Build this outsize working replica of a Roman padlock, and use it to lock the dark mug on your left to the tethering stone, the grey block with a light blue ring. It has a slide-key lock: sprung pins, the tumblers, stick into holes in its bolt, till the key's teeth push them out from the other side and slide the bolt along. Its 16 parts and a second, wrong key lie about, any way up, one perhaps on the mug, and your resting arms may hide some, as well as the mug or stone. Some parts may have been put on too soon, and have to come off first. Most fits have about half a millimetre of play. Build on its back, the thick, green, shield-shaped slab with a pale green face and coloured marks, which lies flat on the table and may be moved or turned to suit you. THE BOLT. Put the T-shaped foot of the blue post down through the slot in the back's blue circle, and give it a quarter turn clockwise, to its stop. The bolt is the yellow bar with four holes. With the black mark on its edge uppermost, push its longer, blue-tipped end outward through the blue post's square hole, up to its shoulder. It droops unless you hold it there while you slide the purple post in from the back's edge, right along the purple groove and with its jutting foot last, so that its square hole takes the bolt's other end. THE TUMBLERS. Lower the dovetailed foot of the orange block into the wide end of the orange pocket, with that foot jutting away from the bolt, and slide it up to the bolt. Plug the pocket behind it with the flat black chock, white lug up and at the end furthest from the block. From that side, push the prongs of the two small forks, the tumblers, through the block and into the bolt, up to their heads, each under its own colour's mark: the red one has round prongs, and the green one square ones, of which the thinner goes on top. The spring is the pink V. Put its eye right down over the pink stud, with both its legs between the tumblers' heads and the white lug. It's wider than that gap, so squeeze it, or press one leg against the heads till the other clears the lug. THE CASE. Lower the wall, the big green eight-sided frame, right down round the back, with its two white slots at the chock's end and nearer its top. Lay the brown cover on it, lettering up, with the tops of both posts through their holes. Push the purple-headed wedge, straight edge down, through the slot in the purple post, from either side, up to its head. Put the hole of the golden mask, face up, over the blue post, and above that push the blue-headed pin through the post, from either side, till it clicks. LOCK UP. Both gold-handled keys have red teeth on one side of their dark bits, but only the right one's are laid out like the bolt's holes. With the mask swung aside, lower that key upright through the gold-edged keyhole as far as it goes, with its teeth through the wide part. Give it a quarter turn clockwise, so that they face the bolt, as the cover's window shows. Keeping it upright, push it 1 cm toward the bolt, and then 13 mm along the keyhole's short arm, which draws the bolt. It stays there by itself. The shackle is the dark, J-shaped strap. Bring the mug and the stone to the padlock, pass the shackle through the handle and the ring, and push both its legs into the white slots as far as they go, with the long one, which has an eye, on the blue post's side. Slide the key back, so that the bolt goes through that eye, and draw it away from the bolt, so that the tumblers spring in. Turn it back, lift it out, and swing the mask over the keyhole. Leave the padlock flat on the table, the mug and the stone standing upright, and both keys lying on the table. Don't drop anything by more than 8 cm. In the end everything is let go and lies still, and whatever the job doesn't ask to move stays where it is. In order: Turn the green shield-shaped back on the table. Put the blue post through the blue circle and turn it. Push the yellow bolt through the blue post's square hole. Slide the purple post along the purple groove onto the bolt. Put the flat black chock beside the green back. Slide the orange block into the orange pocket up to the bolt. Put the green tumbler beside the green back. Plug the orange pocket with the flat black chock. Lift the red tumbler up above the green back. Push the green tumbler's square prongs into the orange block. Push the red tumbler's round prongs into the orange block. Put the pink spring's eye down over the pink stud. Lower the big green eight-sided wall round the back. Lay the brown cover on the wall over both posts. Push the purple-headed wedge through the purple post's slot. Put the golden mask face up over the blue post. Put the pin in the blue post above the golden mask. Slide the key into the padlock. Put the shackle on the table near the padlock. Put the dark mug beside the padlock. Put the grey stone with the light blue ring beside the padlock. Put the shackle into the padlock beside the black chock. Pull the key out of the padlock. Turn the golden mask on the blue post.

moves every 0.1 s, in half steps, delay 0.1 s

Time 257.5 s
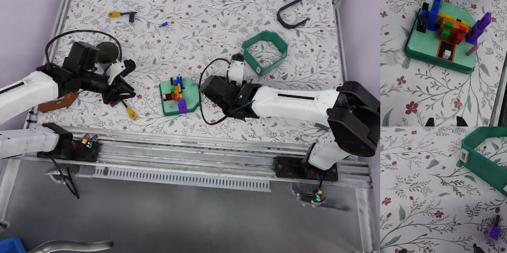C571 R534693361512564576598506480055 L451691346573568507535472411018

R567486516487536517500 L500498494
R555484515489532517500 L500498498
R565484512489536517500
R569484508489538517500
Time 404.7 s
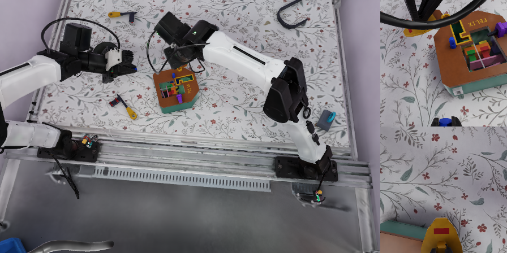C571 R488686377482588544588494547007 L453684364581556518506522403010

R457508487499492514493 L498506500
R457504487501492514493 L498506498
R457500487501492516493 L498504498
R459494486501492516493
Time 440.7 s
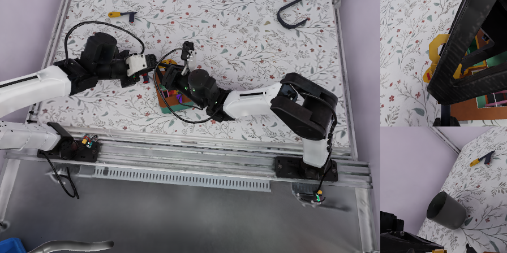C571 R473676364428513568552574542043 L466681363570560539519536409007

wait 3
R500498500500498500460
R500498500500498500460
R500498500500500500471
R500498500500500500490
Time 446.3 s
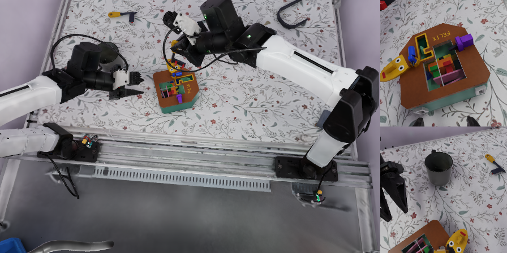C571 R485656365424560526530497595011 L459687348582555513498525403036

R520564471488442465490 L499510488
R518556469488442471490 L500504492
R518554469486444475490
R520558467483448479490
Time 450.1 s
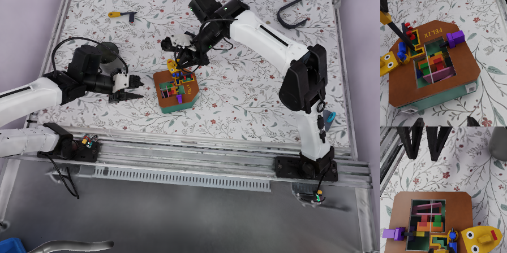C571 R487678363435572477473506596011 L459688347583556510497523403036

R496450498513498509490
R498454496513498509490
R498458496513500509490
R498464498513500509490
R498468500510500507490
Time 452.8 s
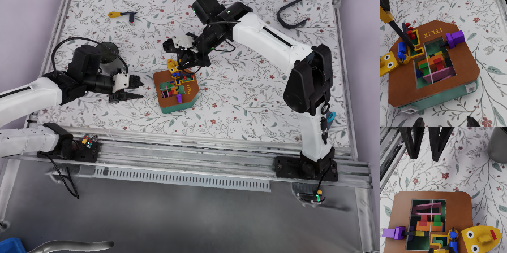C571 R488678362433571479472502596011 L459688347583556510497523403036

R496460500508502504490
R496460500508502504490
R496460500508502504490
R496460500508502504490
R496460500508502504490
R496462500508502504490
R496462502508502504490
R494462502506500506490
R492466502504500508490
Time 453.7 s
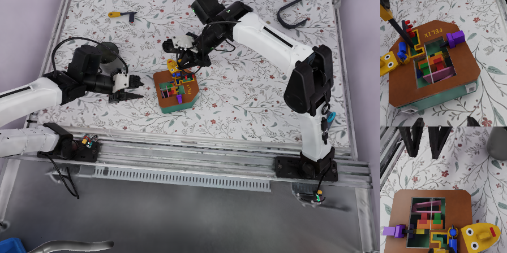C571 R488676362434573481474502596011 L459688347583556510497523403036

R492476502504498508490
R492488504504498508490
R492496506502498506490
R492500506502498506490
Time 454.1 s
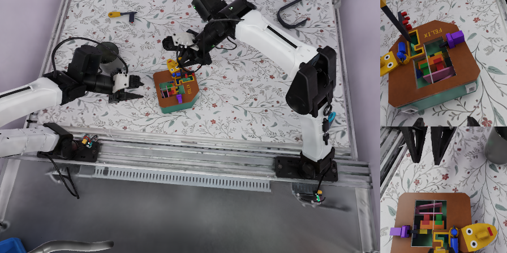C571 R488673361434572481474501597011 L459688347583556510497523403036

R492500506502498506490
R492500504
R496502502
R498504502
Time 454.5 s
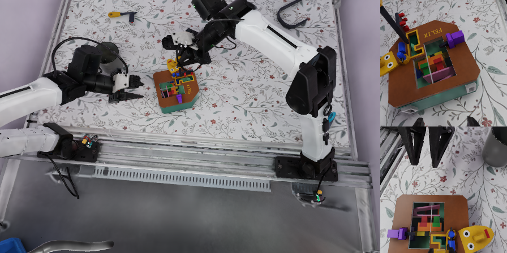C571 R487672362432571482474499596011 L459688347583556510497523403036

R500506500
R502508500
R504508500
R504508500
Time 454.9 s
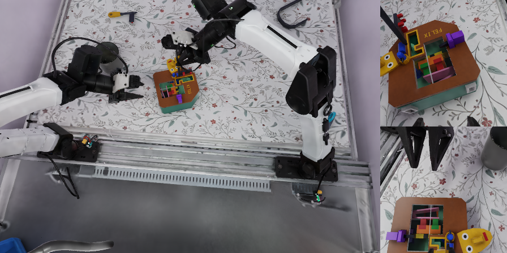C571 R487672362431570482473499596011 L459688347583556510497523403036

R504508500
R502508498
R502508498
R502508498
R504508502
R504508504
R502512502
R502514500
R502516500
R500518502
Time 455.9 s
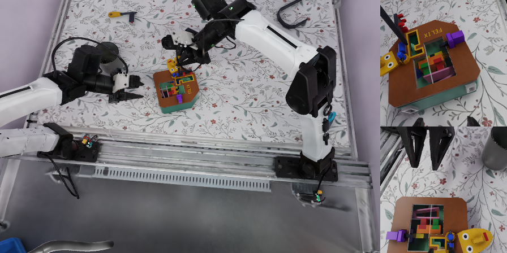C571 R487673362432571481473499596011 L459688347583556510497523403036

R500516502
R498516504
R498516504
R498514504
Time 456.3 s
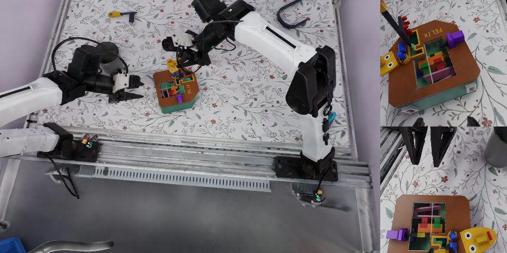C571 R487674362432571481473500596011 L459688347583556510497523403036

R498512504
R498514504
R498510504
R498506504
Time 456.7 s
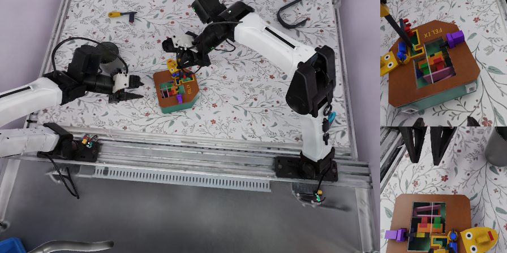C571 R487675362432571481473500596011 L459688347582556510497523403036

R498506504
R498506502
R498506504
R498506502
R500506502
R500506502
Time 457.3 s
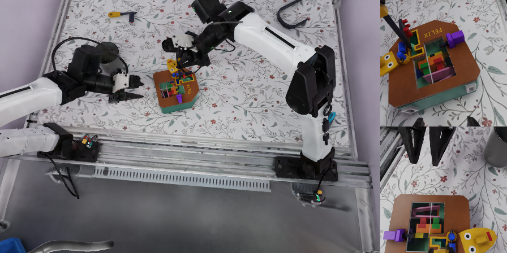C571 R487675362432571481473499596011 L459688347582556510497523403036

R500506502
R500506500
R500506500
R500506502
R500506500
R500506500
hold
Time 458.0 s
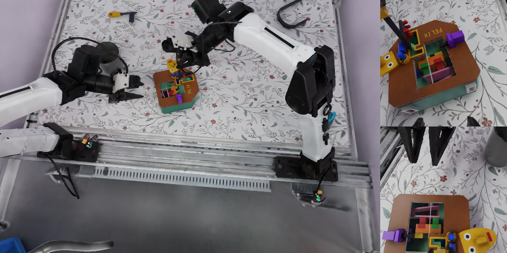C571 R487676362432571481473499596011 L459688347582556510497523403036

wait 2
R502500500
R502502500
hold
R502502500
hold
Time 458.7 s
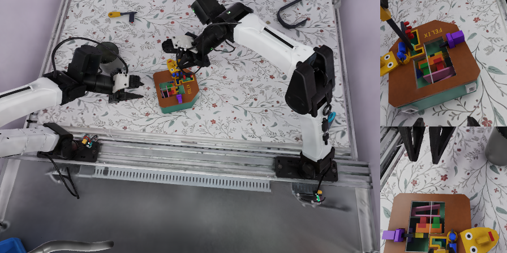C571 R487677362432571481473500596011 L459688347582556510497523403036

R500500502
hold
R500500502
hold
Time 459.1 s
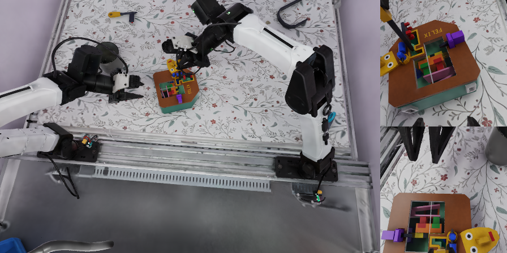C571 R487677362432571481473500596011 L459688347582556510497523403036

R502502502
R502502500
hold
R502500502
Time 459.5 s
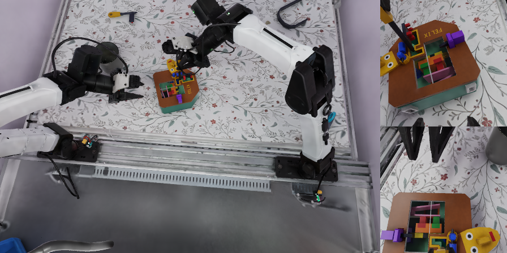C571 R487678362432571481473500596011 L459688347582556510497523403036

R502500502
hold
R502500502
R502502502
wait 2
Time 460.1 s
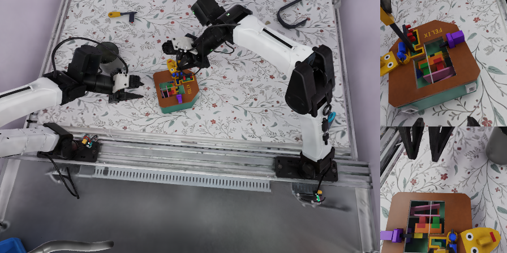C571 R487678362432571481473500596011 L459688347582556510497523403036

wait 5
R502504502
R502510500498502498490
R502510500
R500508500
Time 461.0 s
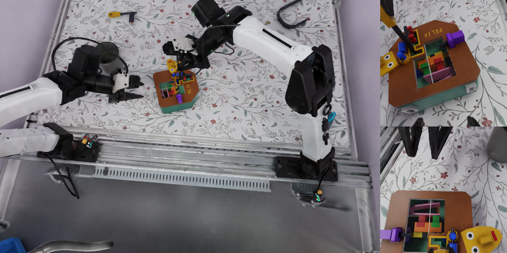C571 R487680362432571481473500596011 L459688347582556510497523403036

R500508500
R500512500
R500518500
R500520500
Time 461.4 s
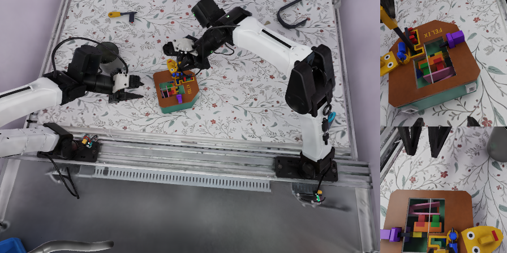C571 R487681362432571481473500596011 L459688347582556510497523403036

R500522500
R500522500
R500522500
R500522500
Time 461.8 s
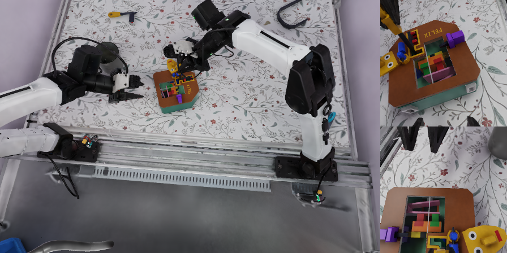C571 R487684362432571481473500596011 L459688347582556510497523403036

R500522500
R500524500
R500526500
R500522500
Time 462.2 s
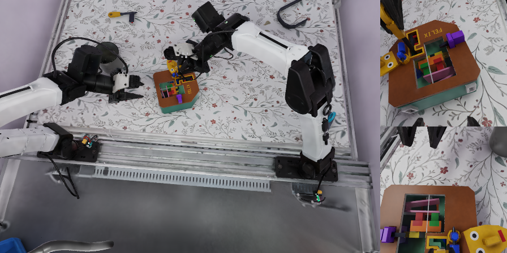C571 R487686362432571481473500596011 L459688347582556510497523403036

R498518502500502500490
R498514502
R498510502
R500508502
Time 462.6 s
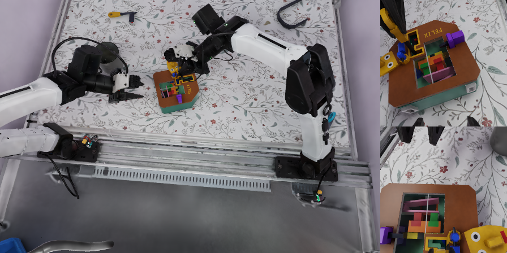C571 R487687362431570481473499596011 L459688347582556510497523403036

R500506502
R500506502
R500506502
R500506502
R500506502
R500506502
R500506502
hold
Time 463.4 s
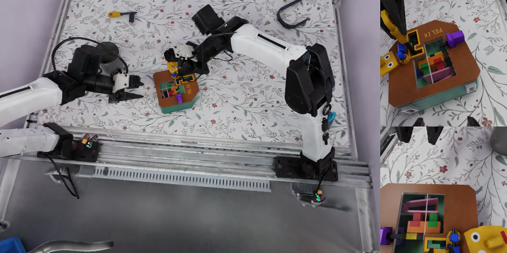C571 R487688362431570481473499596011 L459688347582556510497523403036

hold
hold
R498500498500504498490
R496498498500510498490
R496498498500514500490
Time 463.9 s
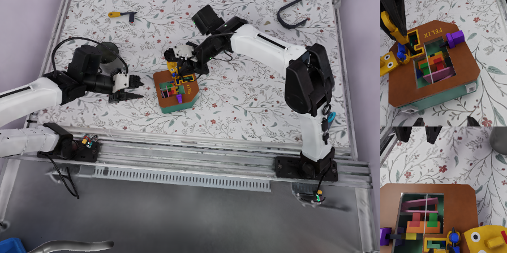C571 R487688363431570482475501597011 L459688347582556510497523403036

R498500498502518500490
R502500500504524498490
R500500500504526498490
R500498500504530496490
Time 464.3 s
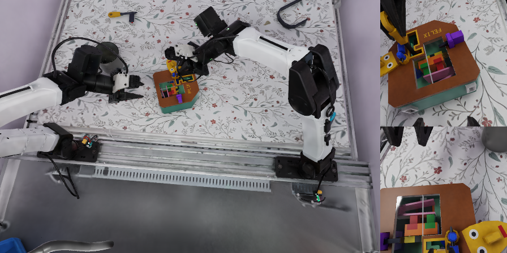C571 R487688363428569487484501599011 L459688347582556510497523403036

R498500500504534496490
R498500500504540496490
R500500500504544496490
R500500500502546496490
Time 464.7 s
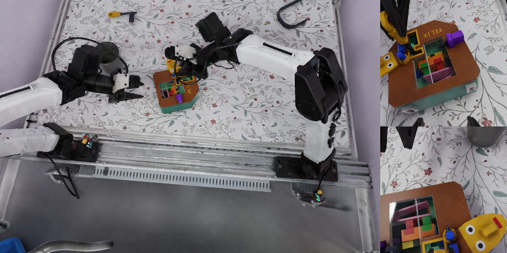C571 R487688363428569499500501600011 L459688347582556510497523403036

R500500502502548496490
R500500502500548496490
R502500502500548496490
R502500502500550496490
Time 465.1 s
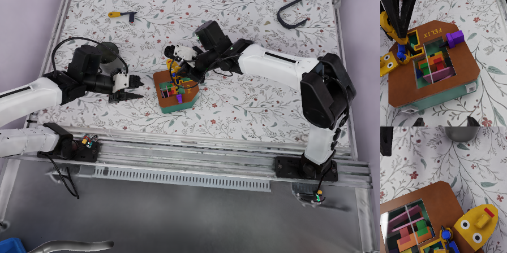C571 R487688363430570514521501598011 L459688347582556510497523403036

R504500502502550498490
R504500502502550498490
R506500502502550498490
R506500502502550498490
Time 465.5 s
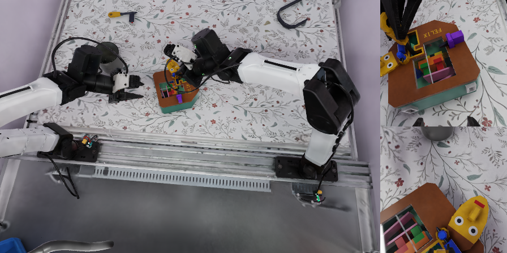C571 R487688364435570529541501591011 L459688347582556510497523403036

R508500502502550498490
R508500502502550498490
R508500502502550500490
R510500501502550500490
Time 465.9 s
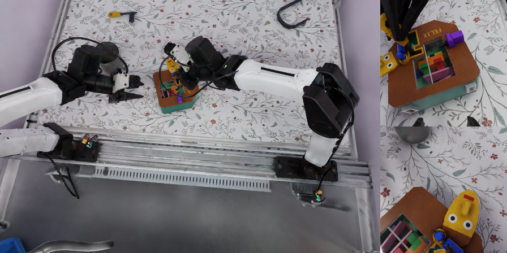C571 R487688364443571543560500580011 L459688347582556510497523403036

R510500501500550500490
R512500501500550500490
R510500503500550498490
R510498503500550498490
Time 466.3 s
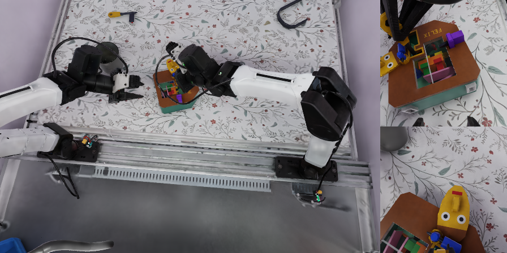C571 R487688364453570554576501565011 L459688347582556510497523403036

R508498502500550496490
R510498501502548496490
R510498499502546496490
R510498499502540496490
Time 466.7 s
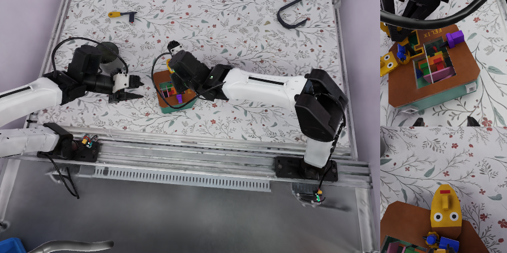C571 R487688364466570562588501547011 L459688347582556510497523403036

R510498499502538496490
R510498499502532496490
R510498499502528496490
R510498499502522496490
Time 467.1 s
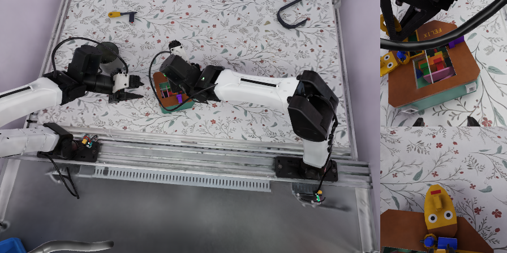C571 R488688364475570567594501533011 L459688347582556510497523403036

R510498497502518496490
R508498498502514496490
R508498498502508494490
R506498498502506494490
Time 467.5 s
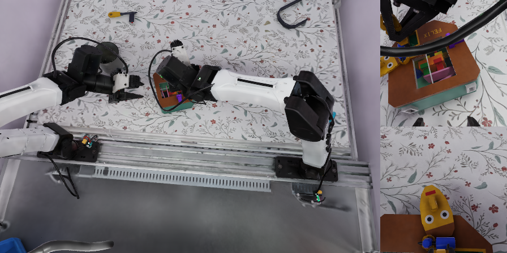C571 R488688364479570568596503527011 L459688347582556510497523403036

R506498498504504492490
R506498498504502492490
R506498498504502492490
R506498498
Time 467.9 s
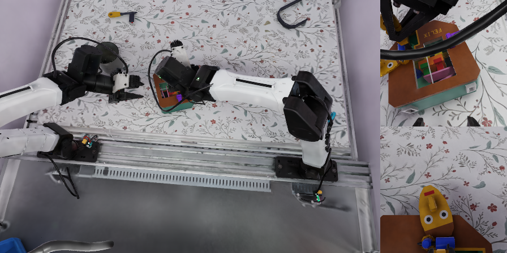C571 R488688364481570568597501526011 L459688347582556510497523403036

R504498500
hold
hold
hold
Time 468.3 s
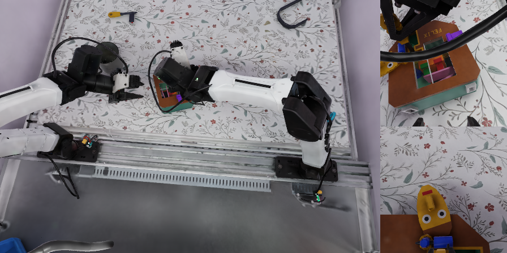C571 R489688364482570569597500525011 L459688347582556510497523403036

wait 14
R484492497498498508490
R470486494499498514490
R467486492499498514490
R467490492499498514490
R469494492499498514490
R470496494497498514490
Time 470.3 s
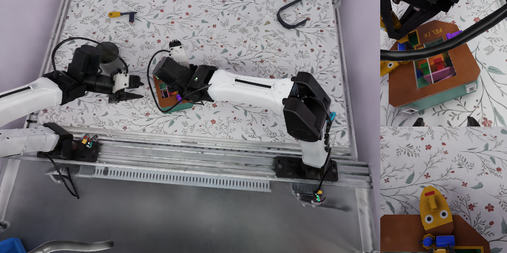C571 R488687364482570569597499525011 L459688347582556510497523403036

R468496494497498514490
R465496492497498514490
R465496492497498516490
R463496492499498516490
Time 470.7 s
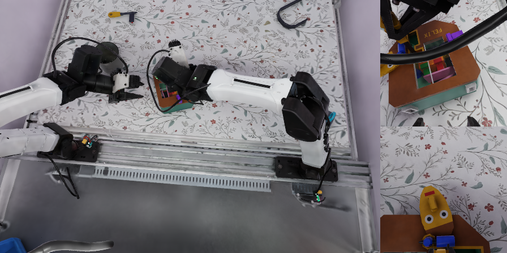C571 R488687364483571569597498525011 L459688347582556510497523403036

R461496492497498518490
R461496490497498518490
R459496490497498518490
R459494490497496518490
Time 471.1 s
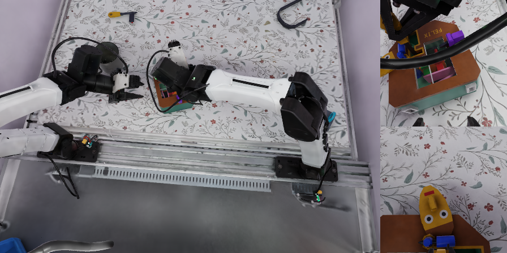C571 R488687364484571569597497524011 L459688347582556510497523403036

R459494490497496518490
R468496494499498516490
R472498496499498514490
R478500497499500512490
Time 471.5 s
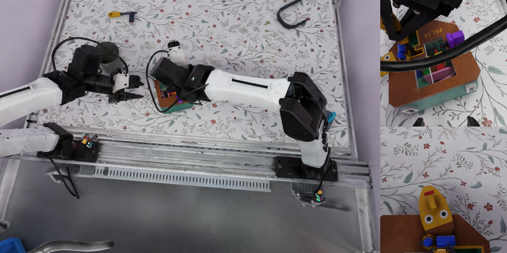C571 R488687364485570569597497524011 L459688347582556510497523403036

R484500499499500510490
R488502503498502508490
R492504502498502506490
R492504502498502506490
R490504503498502508490
R488504503498500508490
R488504503498500508490
R488504503498500508490
R488504503498500508490
R488504503498500508490
R488504503498500508490
R488502501498500508490
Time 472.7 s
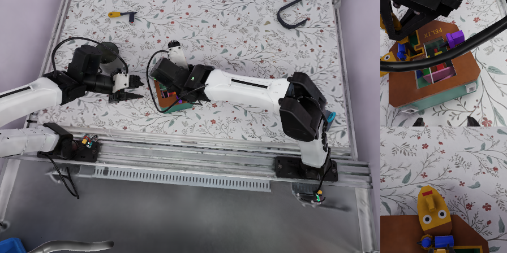C571 R488688364486570570597496523011 L459688347582556510497523403036

R490500499498500508490
R490498499498498506490
R492498498
R492498498
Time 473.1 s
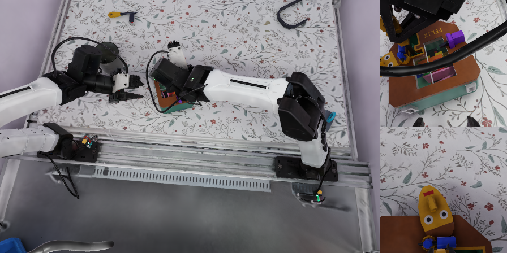C571 R487688364485571569597497523011 L459688347582556510497523403036

R492498498
R492498498
R494498500
R494496500
R494496500
R496498500
R496496500
hold
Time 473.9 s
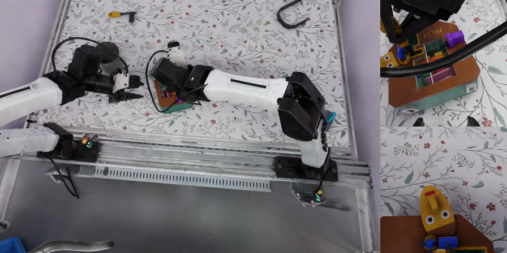C571 R487688364484571569597498524011 L459688347582556510497523403036

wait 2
R504498500502504502490
R508496500504506504490
R508498500504506504490
R508498500504506504490
R490492495501504510490
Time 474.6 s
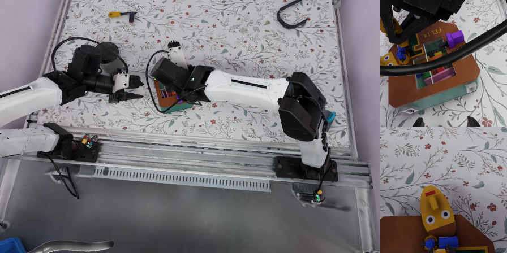C571 R487688364484570569597499524011 L459688347582556510497523403036

R473490490501502516490
R465486488499500518490
R465486488501500518490
R463486488501500518490
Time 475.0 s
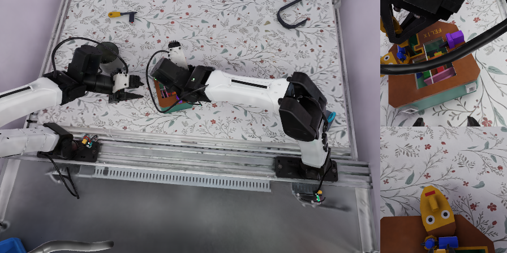C571 R487688364483570569597500523010 L459688347582556510497523403036

R463484488501500516490
R465482488501500514490
R467482490503500514490
R467482490503500514490
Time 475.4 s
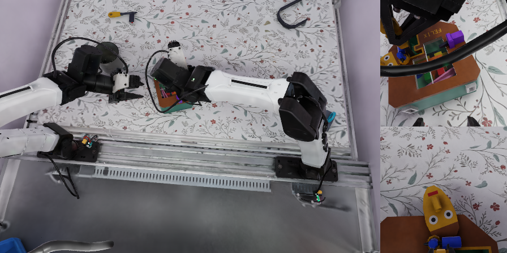C571 R486688364482570569597501523011 L459688347582556510497523403036

R475486491503500510490
R482488495502502508490
R486490497502502504490
R492492498504502502490
R496494500
R502496502504502498490
R504498502
R504498502
R504498502
R504498502
R504498502
R504498502
R504498502
R504498502
R504498502
R504498504502502496490
R502496504500502494490
R503504490495498490490
R503510480491496488490
R503512478491496488490
R503510476491496488490
R503510476491496490490
R502512474491496490490
R504514472491496490490
R504514470491496490490
R504514470491496490490
R504512468491496490490
R506510466491496490490
R506510464491496490490
R506510464491496490490
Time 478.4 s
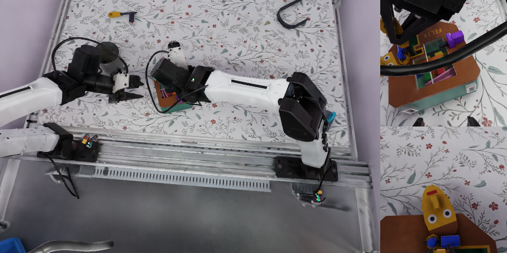C571 R487688364483570569597500523011 L459688347582556510497523403036

R506512464491496490490
R508512463492496492490
R508512463492496492490
R508514465490496493490
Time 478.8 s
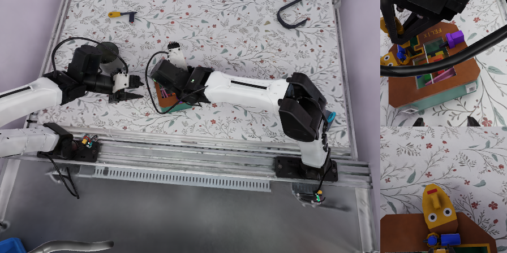C571 R487688363484570570597500523011 L459688347582556510497523403036

R509504477494500494490
R507496490498502498490
R507496490
R507496488
R507496488
R507496488
R507496488
R507496488
R505496488
R505496488
